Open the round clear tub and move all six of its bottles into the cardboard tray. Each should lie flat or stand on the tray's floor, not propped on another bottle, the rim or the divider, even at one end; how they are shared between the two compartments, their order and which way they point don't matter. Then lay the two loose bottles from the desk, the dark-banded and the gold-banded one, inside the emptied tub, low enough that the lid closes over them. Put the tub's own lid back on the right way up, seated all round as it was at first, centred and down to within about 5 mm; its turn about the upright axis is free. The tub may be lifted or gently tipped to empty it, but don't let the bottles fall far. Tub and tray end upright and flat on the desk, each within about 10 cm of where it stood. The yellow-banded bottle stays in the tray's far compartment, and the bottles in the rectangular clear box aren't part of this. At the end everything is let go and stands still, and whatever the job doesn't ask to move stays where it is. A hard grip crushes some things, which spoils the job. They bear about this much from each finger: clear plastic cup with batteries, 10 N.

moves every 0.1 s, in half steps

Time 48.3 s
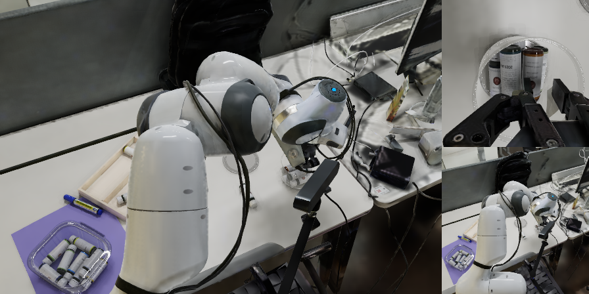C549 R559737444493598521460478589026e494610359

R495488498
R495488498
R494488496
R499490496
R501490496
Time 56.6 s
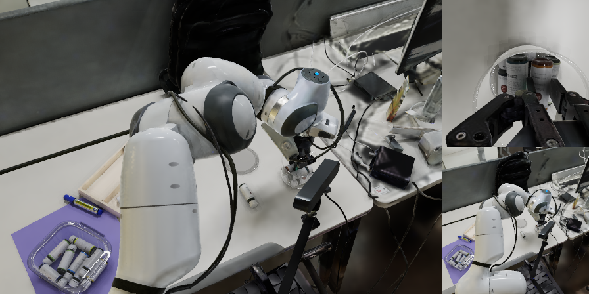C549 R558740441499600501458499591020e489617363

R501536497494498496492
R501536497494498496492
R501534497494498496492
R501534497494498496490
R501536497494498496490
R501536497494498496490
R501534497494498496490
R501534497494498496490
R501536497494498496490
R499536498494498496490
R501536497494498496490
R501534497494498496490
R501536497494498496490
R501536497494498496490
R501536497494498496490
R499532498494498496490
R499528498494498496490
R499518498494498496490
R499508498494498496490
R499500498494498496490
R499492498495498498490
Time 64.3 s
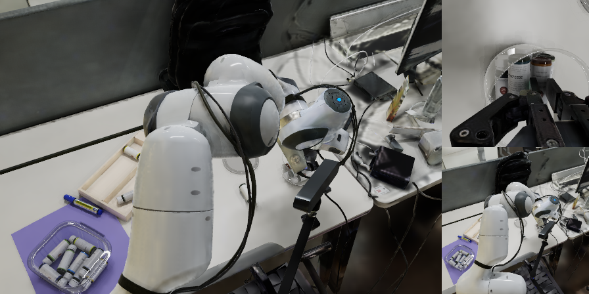C549 R560739444489596526460472587012e497610359

R499476496501498504509
R502478493498498501509
R504482488494498500500
R508484482485496495500
R511486479478498491500
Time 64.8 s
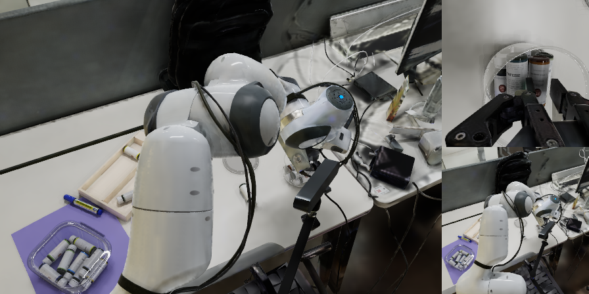C549 R561738442490597522459476588021e497610359

R514488480475498490500
R513492484474498488500
R512498493479498489500
R513502500483498489500
R510504505489498493500
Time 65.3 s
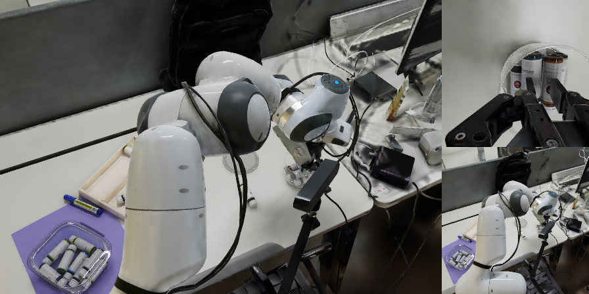C549 R563737438495599510458489590021e494611359

R507504508493498494500
R505502509496498495500
R505500509
R503498509
R502498510
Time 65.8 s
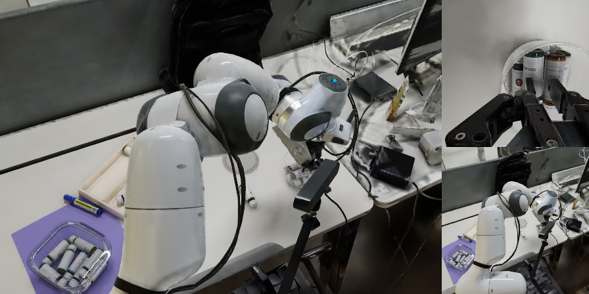C549 R564737438496600508457491590021e493612360

R500500506
hold
hold
hold
hold
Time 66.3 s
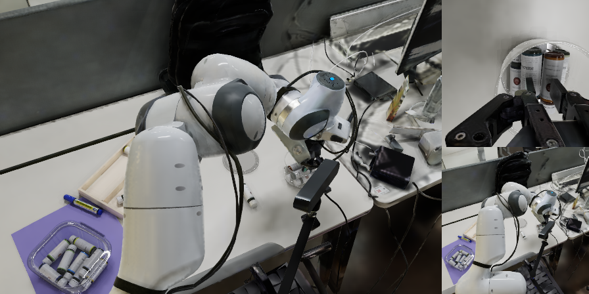C549 R564737439497600507457492590021e492613361

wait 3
R499498498
R501498497
R505496492
R509496488
R510496486
R508498486
R504498488
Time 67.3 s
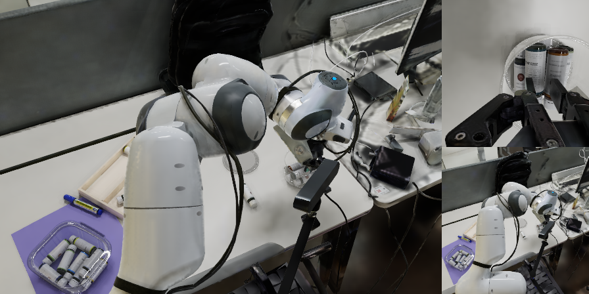C549 R565737438498600507457493590021e492613361

R500500489
R498500490
R498500490
R498502490
R498504490
R497508492
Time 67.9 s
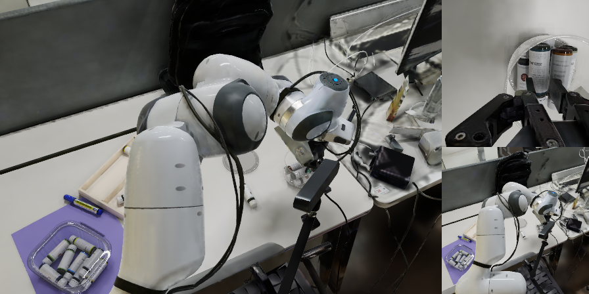C549 R566737437498600507457493590021e493613361

R497510497
R496514501
R498518505
R498518505
R498518507
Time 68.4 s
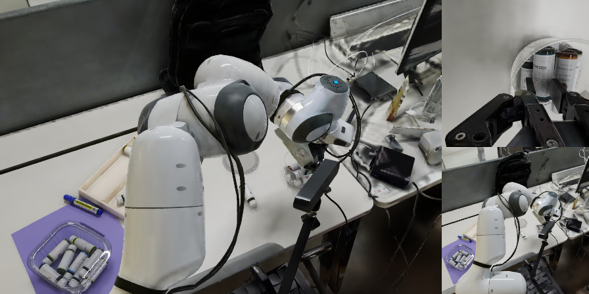C549 R566739436497600506457493590021e493613361

R499514509
R500510511
R499514509
R499518509
R498526507
R498536505
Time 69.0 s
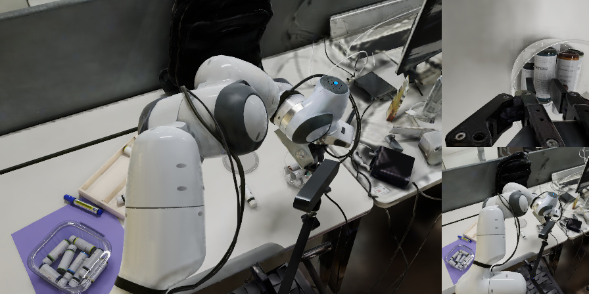C549 R566739436497600506457493590021e493613361

R497540503
R496542501
R496542501
R496542501
R496542499
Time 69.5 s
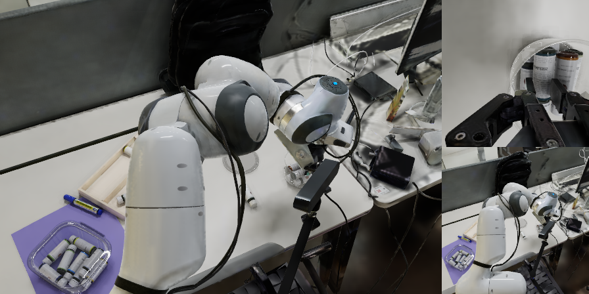C549 R566739436497600507456493590021e493613361

R496542499
R496542499
R496542499
R496542499501500504491
R496542499501500504491
R496542499501500504491
R499542492
R499542492
R499542492
R499542492
R499542492
R499542492
R499542492
R497542492
R497542492
R499542492
R499542492
R499542492
R499542492
R497542492
R499542492
R497544492501502502509
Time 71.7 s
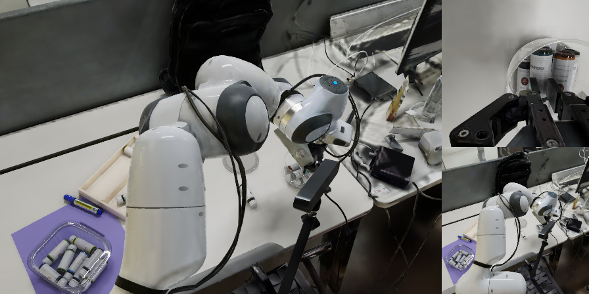C549 R565739437497600507456492589012e494613361

R497544492498504501509
R497546491498504501508
R497542492
R499538492
R500536494
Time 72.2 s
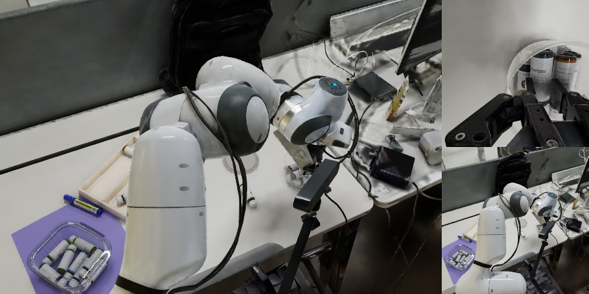C549 R565740437497600507456492589021e494614361

R500536494
R500536494
R500536494
R500536494
R500536494
R500536494
R500536494
R500536494
R500536494
R500536494
R500536494497504499491
R500536494497504499491
R500536494497504499491
R500536494
R500536494
R500536494
R500536494
R500536494
R500536494
R500536494
R500536494
R500536494
R500536494
R500536494
R500536494
R500536494
R500536494
R500532494
R500526494
R499514492
R497502492
R497490492
R497478492
R496464495
R494450496
R494416500
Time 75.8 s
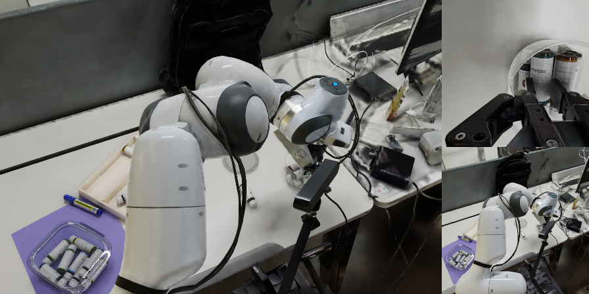C549 R565739437497600506456493590021e493613361

R490384508
R483366513
R478358515
R463386509
R451418501
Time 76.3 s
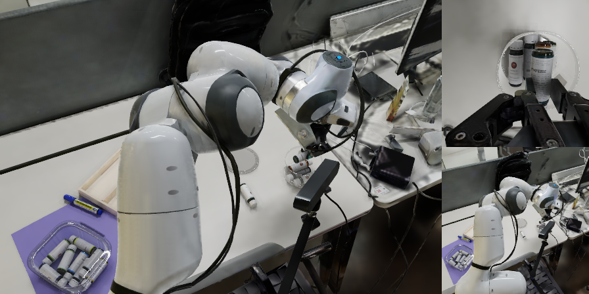C549 R565724439497600506456493590021e491607358

R427450493
R407470483
R375476480495502498490
R356472480
R329468480
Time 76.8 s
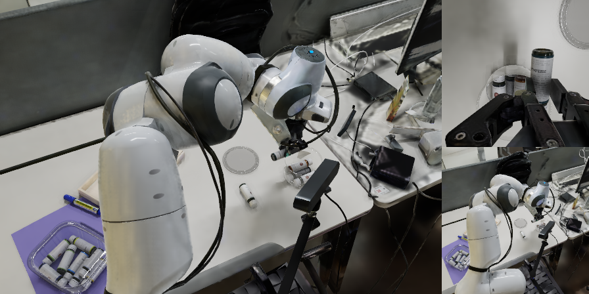C549 R545722440496600504456495589021e481601354

R308464476501500496490
R287462471
R274462470499500496490
R269464467
R269466469499500498490
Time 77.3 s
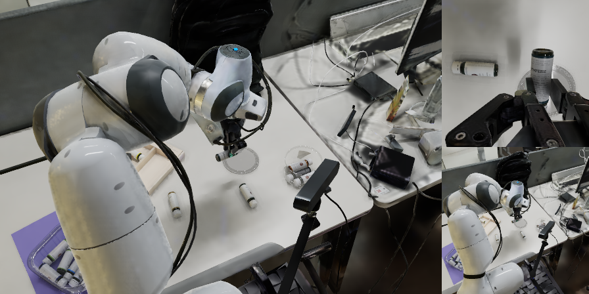C549 R503721439498600501454498589021e462594346

R278466470
R287468471501500497490
R310468476
R326470478501500497490
R353490483
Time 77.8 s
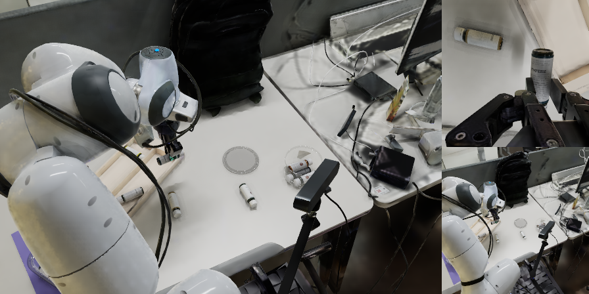C549 R463721435500600500452500588021e448592337

R372510487
R400538494
R420564504
R448564510
R466558519
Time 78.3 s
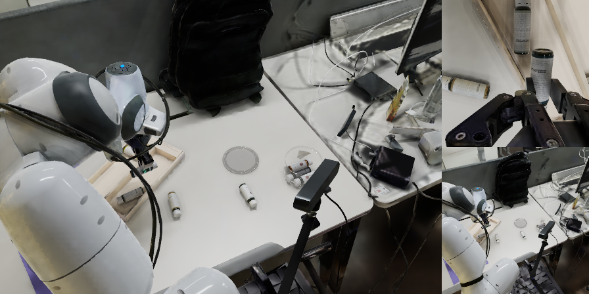C549 R446731431500600498450502587021e442595336

R479532523504504501490
R484508527505504502490
R486492526506506504490
R486484524506506504490
R484484521504506505490
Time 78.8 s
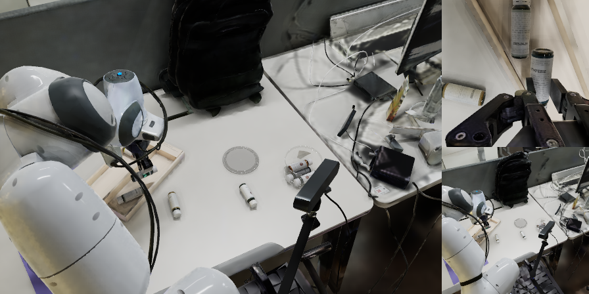C549 R445735432502600499450502587021e440599338

R485484518504506505490
R488488513504504505490
R492492507
R496494501
hold
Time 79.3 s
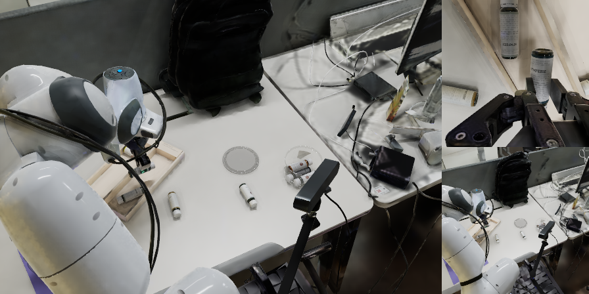C549 R444733434500600500452500588021e440599338

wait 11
R501500496
R501502496
R501502496
R501502496
hold
hold
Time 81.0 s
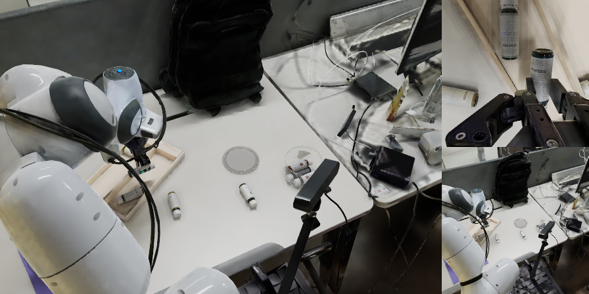C549 R444733434500600500452499588020e440599338

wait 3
R501514502
R501530502
R501548504499502498490
R504560505
R508560510
R509556514
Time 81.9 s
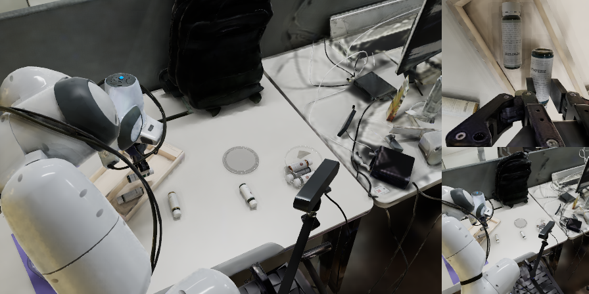C549 R443738432498600500454499589020e441600339

R508548516
R507540519
R503534520
R504530522
R504526522
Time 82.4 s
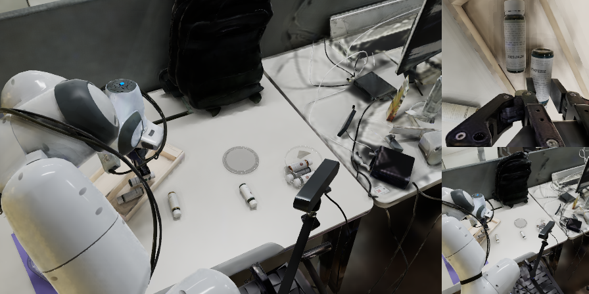C549 R443741431499600500454500589020e440602340

R504524524
R504524524
R504524524
R504524522501496497514
R503524520501496497508
R504520516501496497508
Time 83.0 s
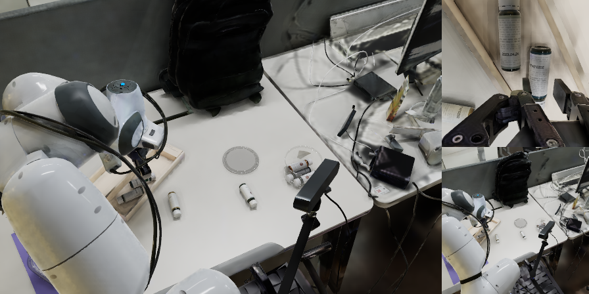C549 R443743433499600500453499588029e439604341

R503514509
R501506504
hold
R501496497
R501496496
R501496496
R501496496
R501496496
R501496496
R502484495
R502470493
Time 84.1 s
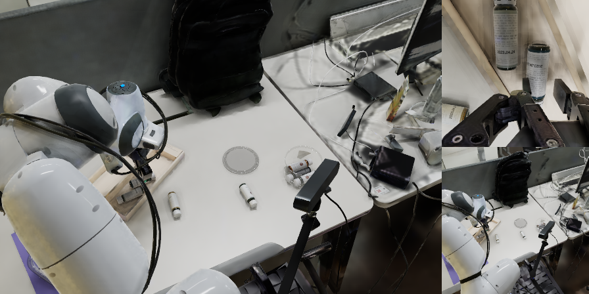C549 R444745435500600501452500588029e439605342

R505436490
R506404487
R518382479
R533376467
R560402459496500499500
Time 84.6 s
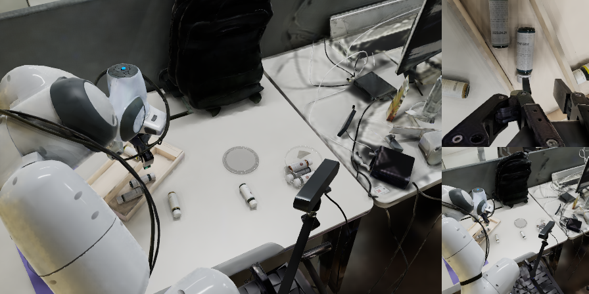C549 R446733438500600504453497588029e440600339

R583432459
R612462461496502499500
R633480466496500501500
R662486477499500503500
R680484485503502503500
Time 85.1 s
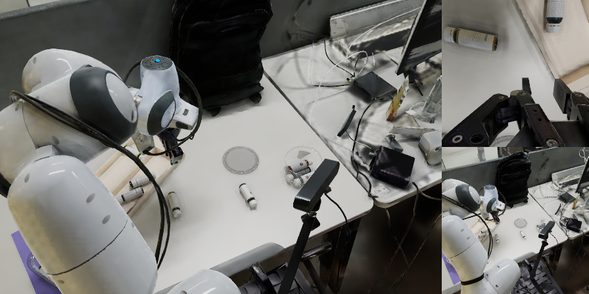C549 R466726437500600504454497589029e448594338

R696480490504504505500
R703478492507504508500
R705478495508504510500
R706480497508502510500
R699480504508502510500
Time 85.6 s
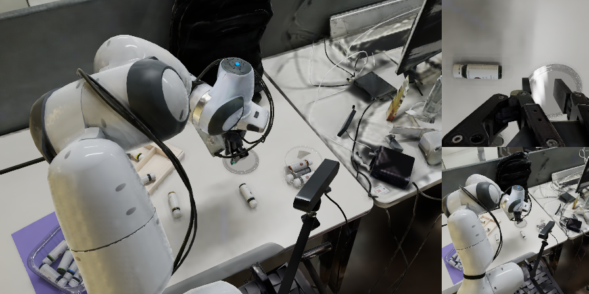C549 R514725436498600508456492589029e466593346

R692482513508502510500
R675490519507502508500
R664498523505502507500
R639508524502502506500
R622514526502500506500
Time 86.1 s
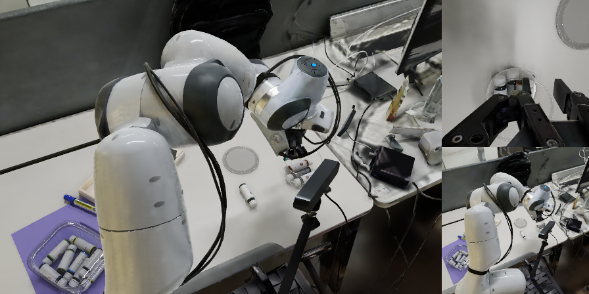C549 R550721437495599514459485590029e483596351

R594516525
R577514523
R552510519499500504500
R532508518
R514506514
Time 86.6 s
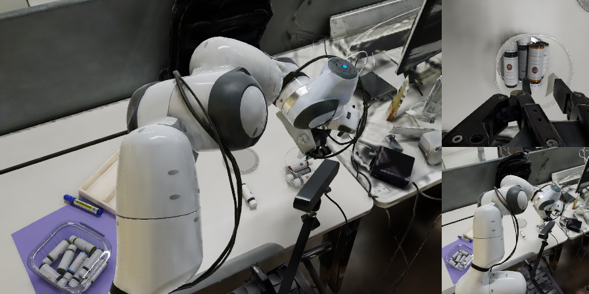C549 R564722439495599516459484590029e491602355

R502506512
R495504508
R494504507
R495504504
R497504503
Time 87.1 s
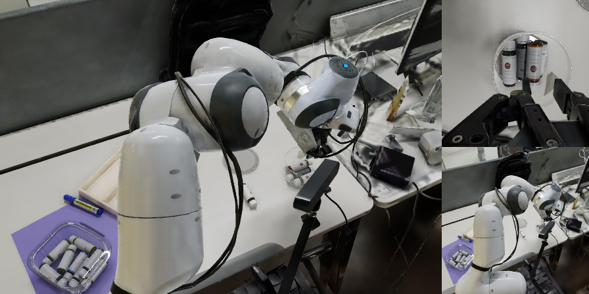C549 R564722440494599516459483590029e492603355

R499504503
R501504502
R501502502
hold
hold
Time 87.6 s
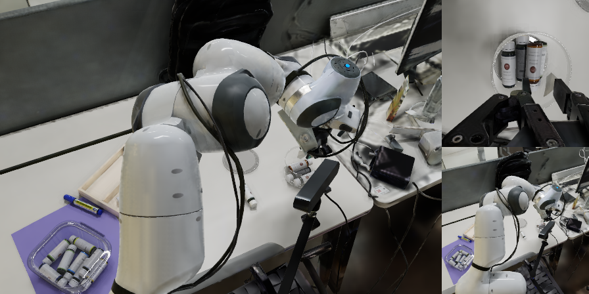C549 R564723440493599515459483589029e493604356

hold
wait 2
R498512501500502500505
R497526503500502500505
R497560510503502501505
R499590515
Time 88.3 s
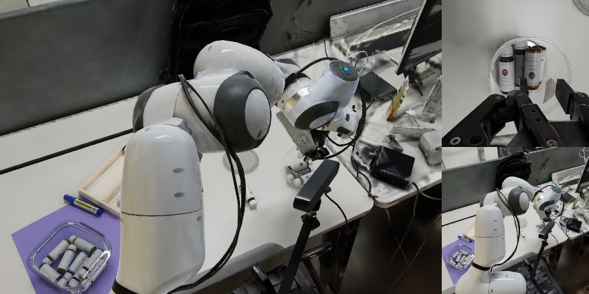C549 R562725440491598515459483590034e493605356

R505596519
R511590517502498495500
R513566517502496495500
R512540515504496494500
R510520516505496496500
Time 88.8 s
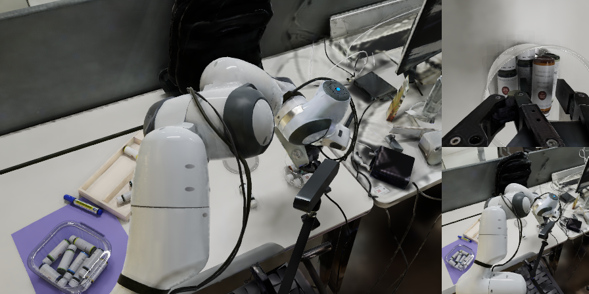C549 R562741442491599515461483590034e496615361

R509508512505496496500
R507504508505496496500
R507502506505496496500
R508502504503498497500
R507502502
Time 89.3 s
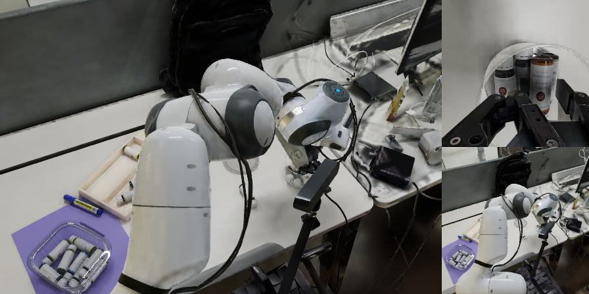C549 R562742443491598515461482590034e496616361

R507502502
R507502502502498495500
R505502502
hold
R499502498502498499491
R499502498500498500491
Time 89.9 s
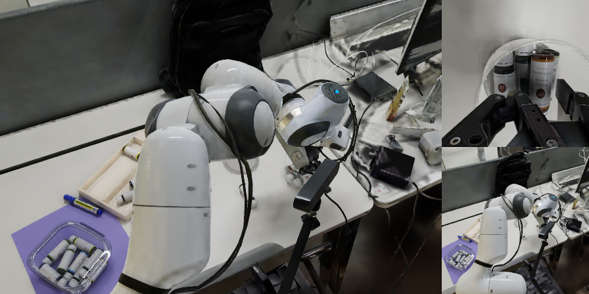C549 R563743444492598517459482589029e496616361

R499504498500500500491
R499504498
hold
hold
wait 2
R499502498500500500487
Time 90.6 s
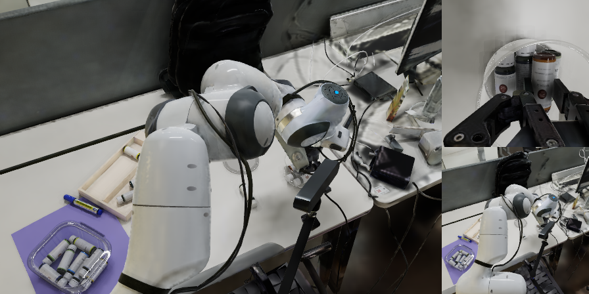C549 R563743443492598517459482589025e496616362

R499502498500500500487
R499502498500500500488
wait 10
R499498496
R498494494
R497488492
R498480488
R498460484
R499440481
R501404474
R500372470
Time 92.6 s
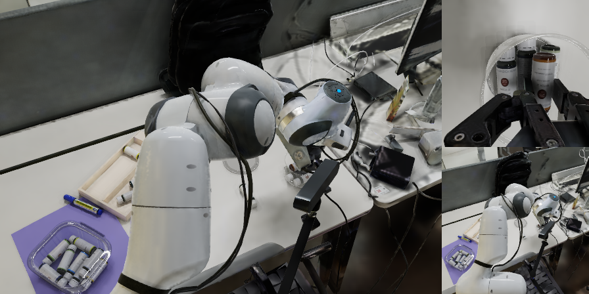C549 R565739443493598518460481590024e496614360

R492362467
R480368463494496502490
R455402465492498503490
R436434470490498502490
R406462475489498500490
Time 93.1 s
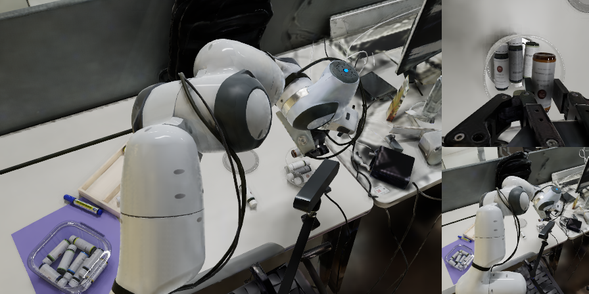C549 R561723442492598520458479588024e492603355

R386474480487500498490
R358476486485500495490
R340472488486500492490
R314470491486500492490
R295466492486500492490
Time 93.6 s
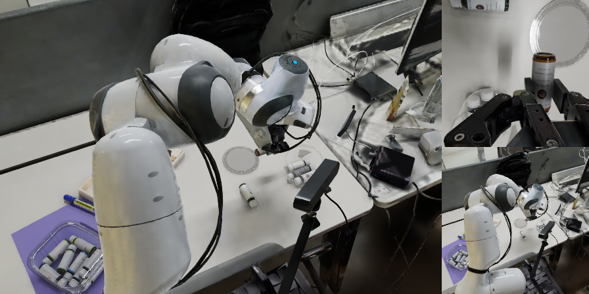C549 R532725445493599514456485589024e478599353

R284466492486500492490
R282464492486500492490
R286466491488498491490
R291466493488498490490
R311468495488500490490
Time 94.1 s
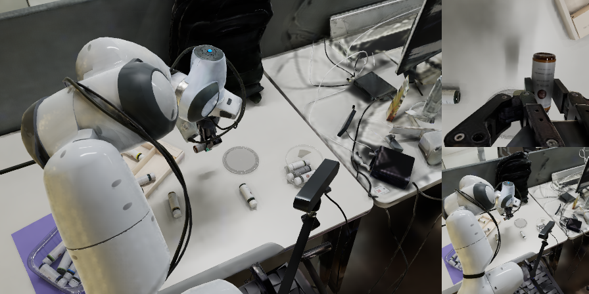C549 R487724448496600507453492588024e459597347

R326470496488500491490
R355488500488500491490
R379508506488500491490
R412542511490502491490
R433572514490502491490
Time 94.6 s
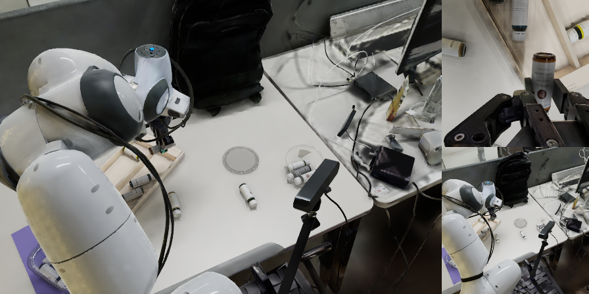C549 R457727447496600503452495588024e448600344

R462574514492502490490
R478562516494502489490
R492532520497504492490
R497504522501504496490
R499486522
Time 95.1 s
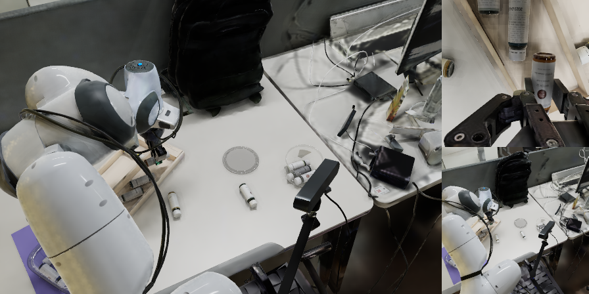C549 R453739446500600500451500587024e444608348

R498480518
R499480515
R500482513
R502484510
R503488503
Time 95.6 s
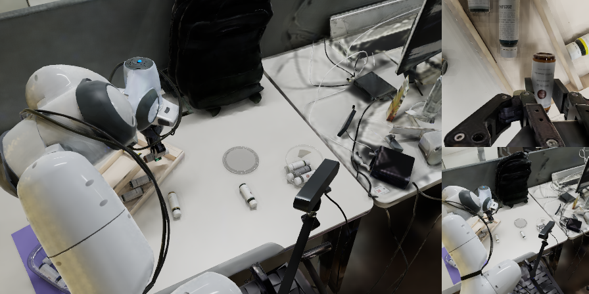C549 R452737449499600501452499588024e444608348

R504492499
R504494494
R502496495
R502498495
R501498496
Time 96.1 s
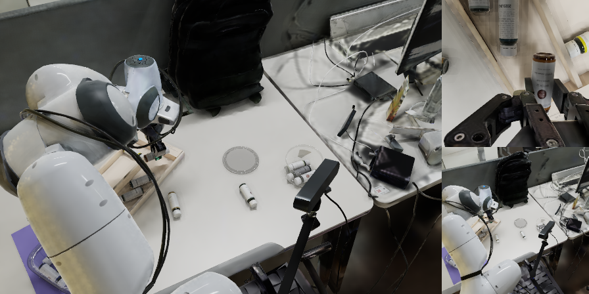C549 R453736449499600500453499588024e444608348

R501498496
hold
hold
hold
hold
hold
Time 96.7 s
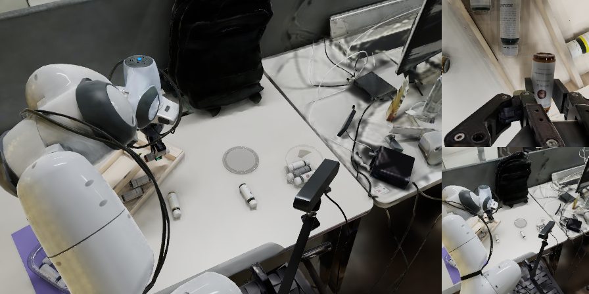C549 R453736449500600500453500588024e444608348

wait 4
R499514496
R495528493
R490546491
R488564490
R490564495
